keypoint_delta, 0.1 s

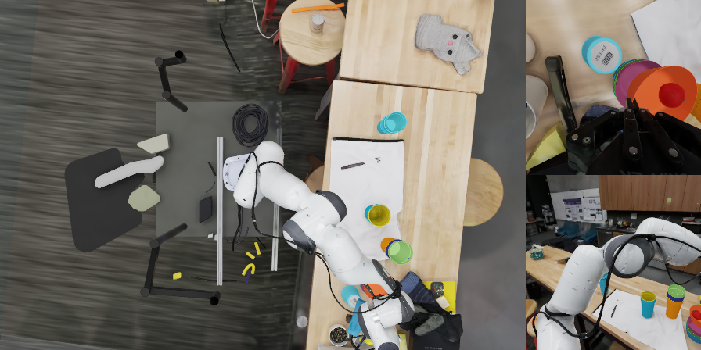R 392 1862 -481, 8 97 23, 25 -24 94, 4. Camera 2015, -2 100 0, 100 2 0

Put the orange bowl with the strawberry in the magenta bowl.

R502509494497498512495499503
